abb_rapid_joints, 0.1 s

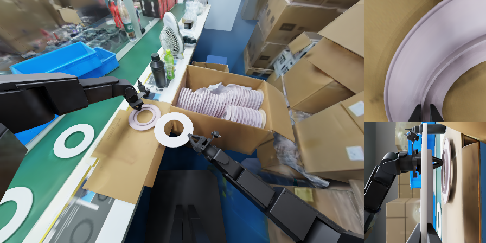R joints 8 25 41 -99 -103 13 6, 404 -14 78, 66 75 -1, -1 0 -100, 4. L joints 66 -38 -97 59 71 -23 -58, 612 296 25, 0 0 -100, -77 -64 0, 7. Torso joints 40. Base. Camera 218 25 543, 50 0 -87, 0 -100 0
T_ROB_R: MoveAbsJ [8.3,24.7,41.3,-99.3,-103.3,12.7,6.2], vmax, fine, tool0;
T_ROB_R: g_MoveTo 4.0;
T_ROB_L: MoveAbsJ [65.8,-38.3,-97.4,59.3,70.8,-22.7,-58.4], vmax, fine, tool0;
T_ROB_L: g_MoveTo 7.0;
Set_torso [40.0];
Set_base [0.0,0.0,0.0];

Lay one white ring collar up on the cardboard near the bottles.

T_ROB_R: g_MoveTo 0.0;
T_ROB_L: MoveAbsJ [65.5,-37.7,-97.4,58.7,70.5,-22.9,-57.9], vmax, fine, tool0;
T_ROB_L: g_MoveTo 0.0;
